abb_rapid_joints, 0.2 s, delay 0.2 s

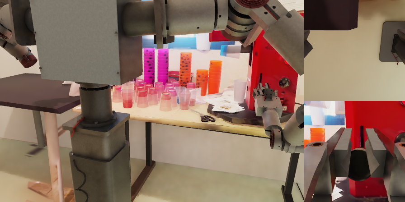R joints 60 -57 -91 -75 43 -57 1, 388 -539 210, 97 6 24, 6 -100 -1, 15. L joints 36 47 -64 -114 -80 130 -69, 308 471 184, -3 1 -100, 0 -100 -1, 82. Camera -682 -428 456, 89 33 -30, 34 -94 -1
T_ROB_R: MoveAbsJ [60.3,-57.4,-90.8,-75.1,43.1,-56.8,1.3], vmax, fine, tool0;
T_ROB_R: g_MoveTo 14.8;
T_ROB_L: MoveAbsJ [36.0,47.3,-64.4,-113.7,-80.5,130.4,-69.4], vmax, fine, tool0;
T_ROB_L: g_MoveTo 82.0;

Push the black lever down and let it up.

T_ROB_R: MoveAbsJ [56.9,-55.7,-88.0,-81.8,45.8,-52.9,-0.8], vmax, fine, tool0;
T_ROB_R: g_MoveTo 14.0;
